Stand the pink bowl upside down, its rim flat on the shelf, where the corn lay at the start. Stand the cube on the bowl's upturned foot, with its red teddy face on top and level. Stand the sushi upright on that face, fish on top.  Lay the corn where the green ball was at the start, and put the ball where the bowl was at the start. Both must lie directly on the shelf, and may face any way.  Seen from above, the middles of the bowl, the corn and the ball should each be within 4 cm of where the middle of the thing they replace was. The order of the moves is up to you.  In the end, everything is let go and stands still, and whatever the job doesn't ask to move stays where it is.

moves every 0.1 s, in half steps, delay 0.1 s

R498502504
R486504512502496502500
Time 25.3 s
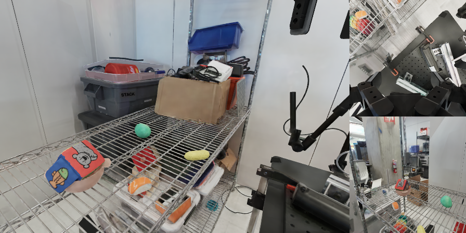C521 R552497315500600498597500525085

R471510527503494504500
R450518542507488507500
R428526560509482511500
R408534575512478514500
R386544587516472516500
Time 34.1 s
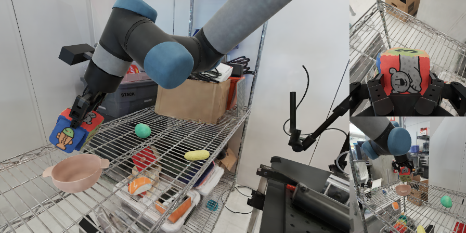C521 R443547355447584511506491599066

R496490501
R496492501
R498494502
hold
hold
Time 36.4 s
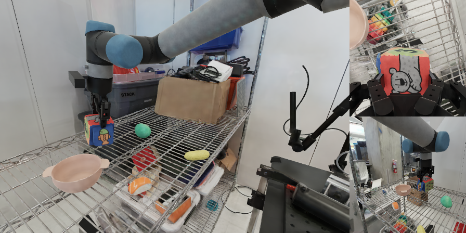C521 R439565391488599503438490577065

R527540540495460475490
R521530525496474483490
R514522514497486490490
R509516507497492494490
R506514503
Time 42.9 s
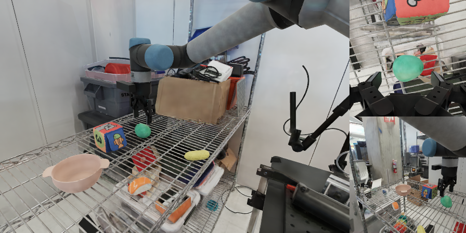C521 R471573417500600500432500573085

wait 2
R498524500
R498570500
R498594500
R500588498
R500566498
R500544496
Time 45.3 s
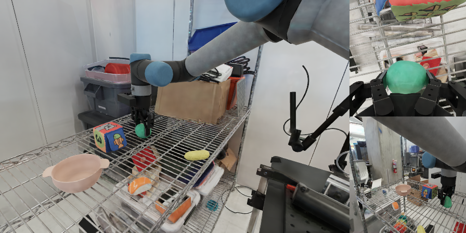C521 R471585417500600500432500573056

R500496500500500500460
R500496502500500500460
R500496502500500500460
hold
R498496502
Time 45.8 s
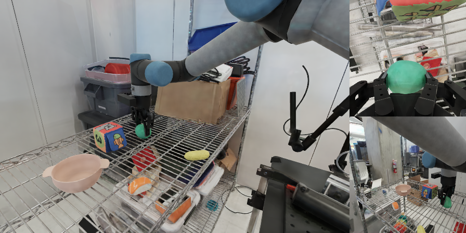C521 R471585416500600500432500573052

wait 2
R498480502
R500462502
R495428489500484500490
R493402477500468500490
R487384458500452500490
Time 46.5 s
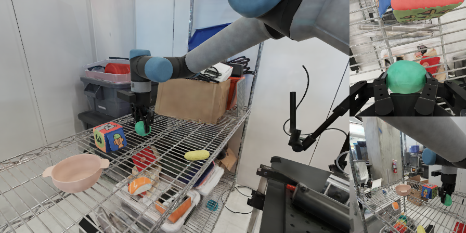C521 R471581416500600500430500572052

R483376443500440500490
R479378427500436500490
R476380416500432500490
R473386408500438500490
R472390402500446500490
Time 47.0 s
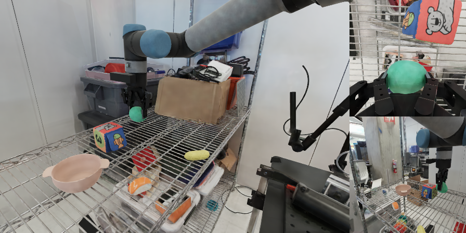C521 R468562408500600500413500549052

R478412415498462498490
R483432429498476498490
R488456450498486498490
R494474467498492500490
R497488479
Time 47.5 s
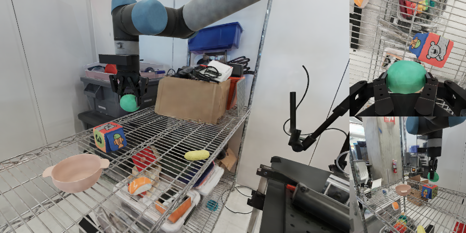C521 R464549397500600500405500531052

R499496488
R501502492
R503504494
R503504494
R502504496
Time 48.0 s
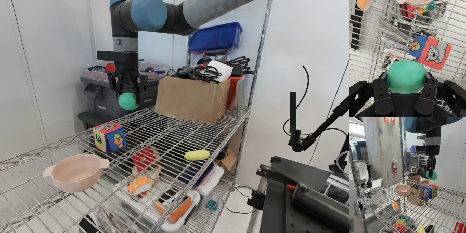C521 R464547396500600500405500530052

R500504496
hold
hold
hold
hold
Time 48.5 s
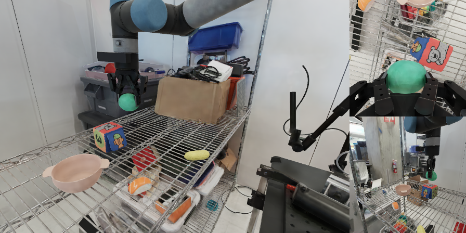C521 R464548395500600499404500530052

hold
R480510469
R432540383
R378578263
R388572279
R415558322
R408576253
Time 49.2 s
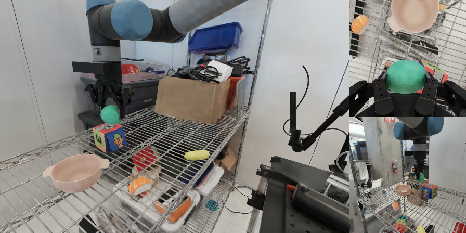C521 R453554375500600499404500529052

R433558306
R422582214
R443564273
R450574234
R468554301
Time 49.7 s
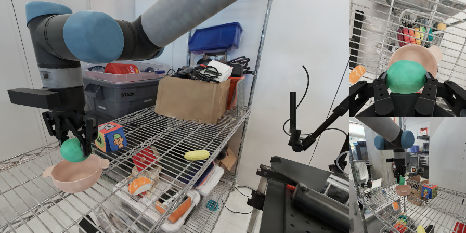C521 R441565341500600499404500529052

R480548322
R489530380
R495518425
R497510459
R498504482
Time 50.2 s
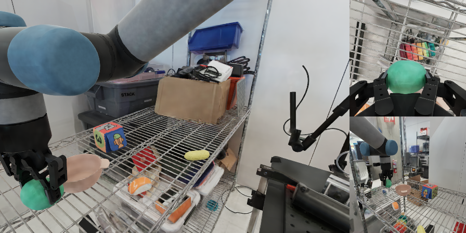C521 R438571316500600499404500529052

R499502492
hold
hold
hold
hold
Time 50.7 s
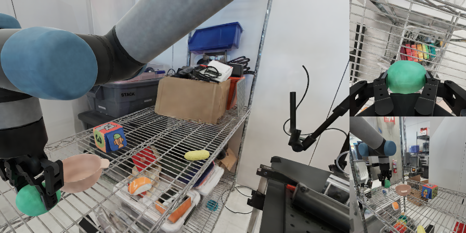C521 R438572315500600499404500530052

hold
R500510502
R500524502
R500534502
R502540502
R502546500
R504550500
R504554500
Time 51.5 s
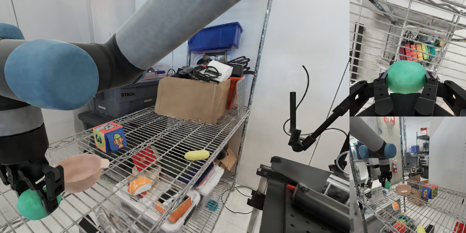C521 R438575315499600500405499530052

R504552500
R504548500
R502544500
R502536500
R502530500
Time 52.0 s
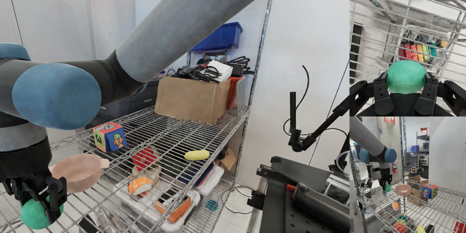C521 R438581315499600500405499530052

R504524500500500498528
R504518500500500498528
R504514500500500498528
R504512500500500498528
R502512498500500498525
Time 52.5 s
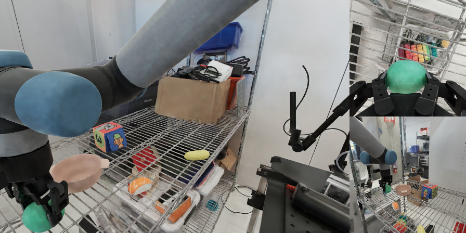C521 R438583315499600500405499530063

R502510498500500498510
R502508498
hold
hold
hold
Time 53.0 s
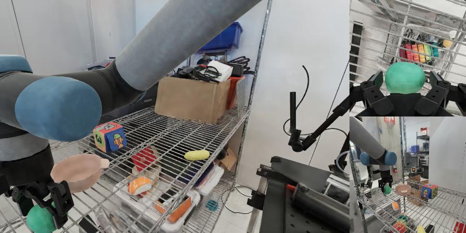C521 R438585315500600500405500530080

hold
R498496502
R498496502
R498482502
R498468502
R500440502
R501416504
R514402514502516500476
R525396523504534497476
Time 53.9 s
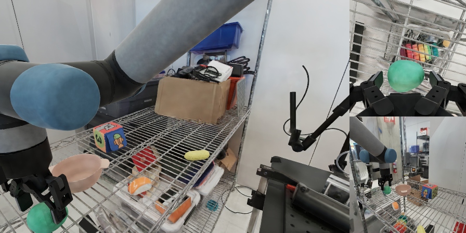C521 R439580315501600500405501530080

R531410528504540497476
R533426530504542497490
R527448526502534496487
R522464521502524498500
R514478514502516498500
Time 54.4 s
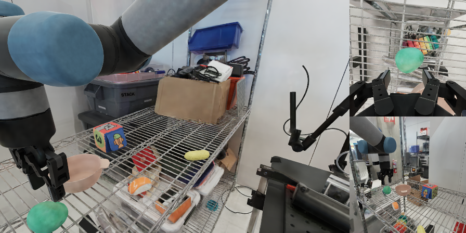C521 R442568318503600502411502546056

R511486509502510498500
R507490507
R505492505
R503494504
R503494504
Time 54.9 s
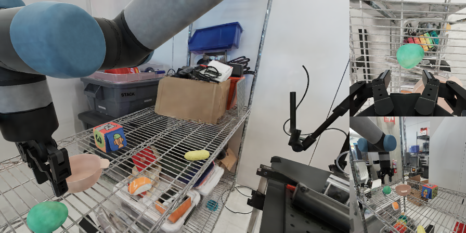C521 R443566319504600502414502551056

R501496504
hold
hold
hold
hold
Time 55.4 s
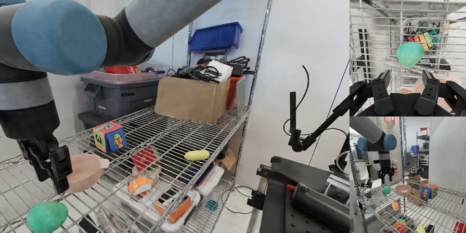C521 R444566319504600502414502551056

hold
R517506524500506500500
R563516590502524498500
R635532678505550495500
R626528667504548497500
R698540724507570493500
R660530671507554495500
R732540710509574491500
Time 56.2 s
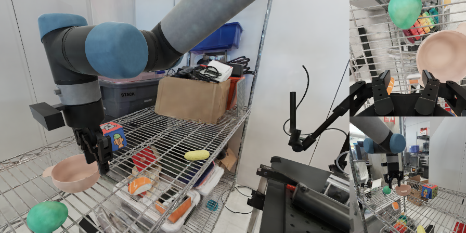C521 R460570341506600503427503568056

R684530658507558493500
R750538680509574491500
R695528631507558493500
R741532637507570491500
R683524597507552495500
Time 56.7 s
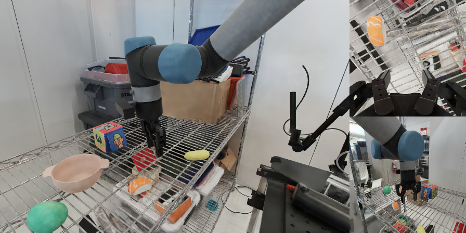C521 R492575367512599504454502589056

R698524591507556493500
R671520569505548495500
R627514548504536497500
R581508530502522496500
R544504516502512498500
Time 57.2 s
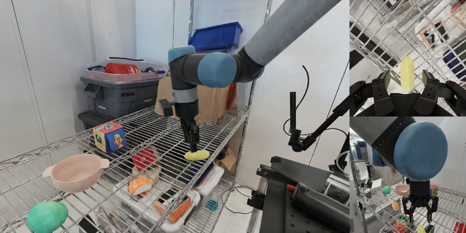C521 R519578380516599503479501598056

R521502509502506498500
R510500503
R504500502
hold
hold
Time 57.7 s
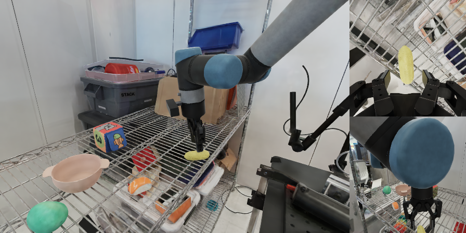C521 R523579382517598503483500599056

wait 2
R498518500500496502500
R500552498498488502500
R502570496498484500500
R502564496498486500500
R503550494498490500500
R502532496498494500500
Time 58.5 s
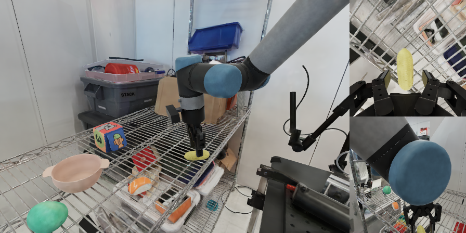C521 R523584382517599504479500598056

R502520496
R502512496
R502510496
R500506496
R500504498
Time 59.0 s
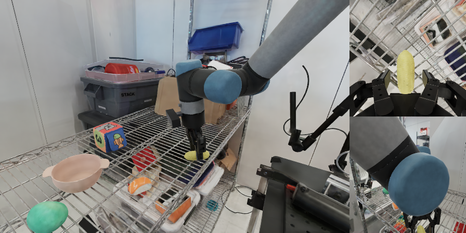C521 R524587381517599504477500597056

hold
hold
hold
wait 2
R500498502502500500460
R500498502502500500460
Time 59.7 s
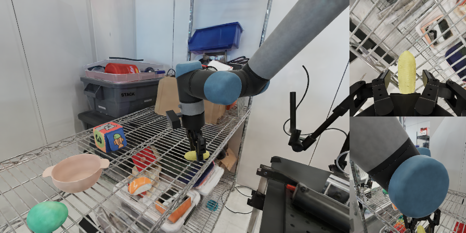C521 R524588381517599503477501597056

R500498502502500500460
hold
R500498500500500500460
R500498500500500500470
R500500498500500500473
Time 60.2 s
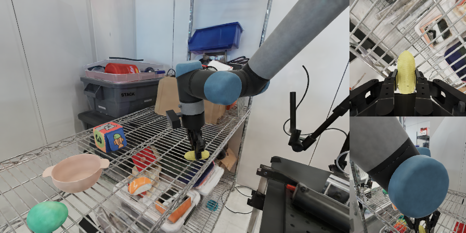C521 R524587381517599504477500597026

R500500498500500500474
R500500498500500500474
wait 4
R498482500
R498462500
R496454503
R491450507
R489460509500498500490
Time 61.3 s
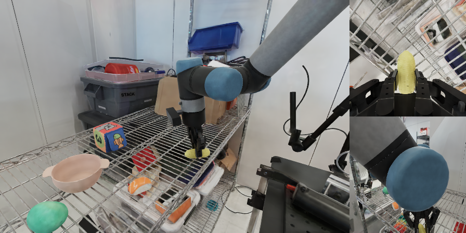C521 R524584381517599504477500597026

R487470508500496500490
R489480507
R491486507
R493490505
R495494505
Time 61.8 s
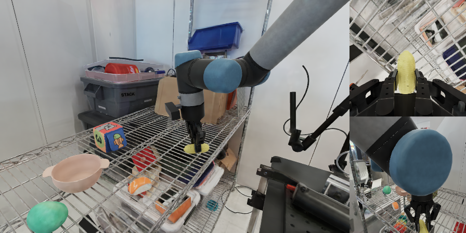C521 R523581382517598504476501597026

R496494503
R496496503
R496496503
R498496502
R498498502
hold
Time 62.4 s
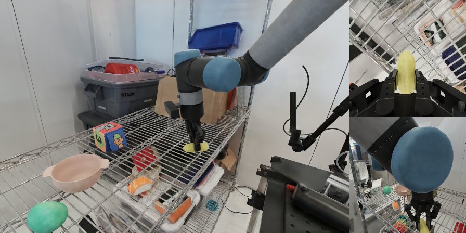C521 R522580382517599504475500597026

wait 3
R493502505500496500490
R475502523500488500490
R445502550500474502490
R410506579500458502490
R376508604498444502490
R348512620498430502490
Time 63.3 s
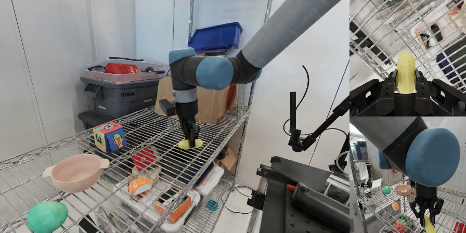C521 R516579388516599506466500594026

R327514626498422500490
R315516624498416500490
R315518614500414500490
R323520599500418498490
R341520581500424498490
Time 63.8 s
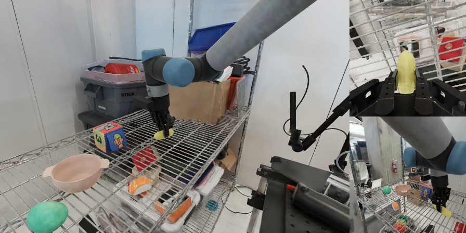C521 R491580407512599511432500573026

R367520562500436498490
R402518542500452498490
R439516525500468498490
R464514512500482498490
R483512504500490500490
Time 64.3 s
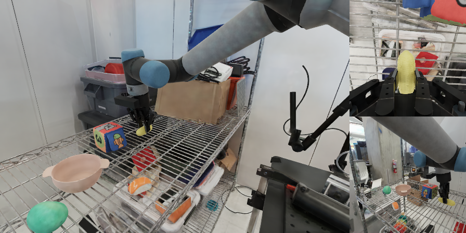C521 R472581416508598515413500549026

R492512501
R498510500
R500510498
R500508498
R500506498
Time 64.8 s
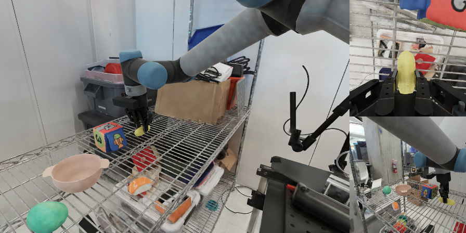C521 R471582417508598516411500546026

R500506498
R502504498
hold
hold
hold
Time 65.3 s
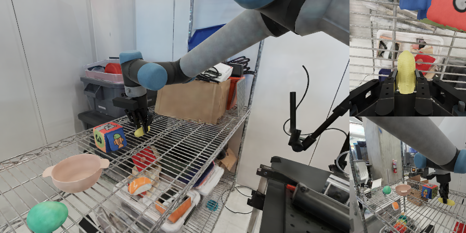C521 R471583416507599516411500546026

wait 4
R500504502
R500510502
R500518502
R500524502
R500524502
R500522500
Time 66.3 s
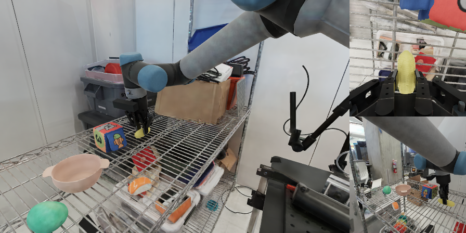C521 R471585416508599515411500546026

R500516500498502500520
R500510500500502500520
R500508500500502500520
R500504502500500500520
R500504502500500500517
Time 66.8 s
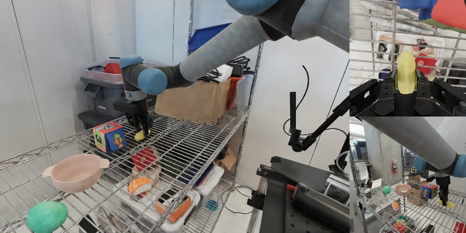C521 R471587416508599515411500546036

hold
hold
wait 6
R500480500
R500460500
R499426488491508511516
